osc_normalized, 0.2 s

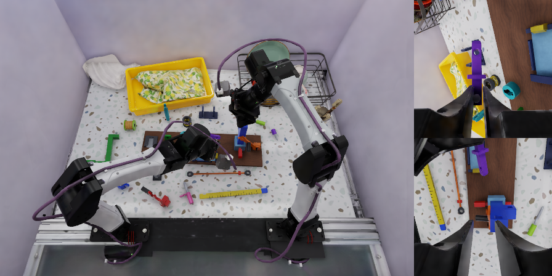R 317 -103 232, -2 54 -84, 99 -7 -7, 28. L 301 9 152, 59 -50 -64, -59 28 -76, 12. Camera -159 8 966, 49 -1 -87, 0 -100 1

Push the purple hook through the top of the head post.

[0.058, -0.165, -0.008, -0.067, -0.057, -0.194, 0.35, 0.027, -0.019, 0.020, -0.087, 0.190, 0.010, 1.00]
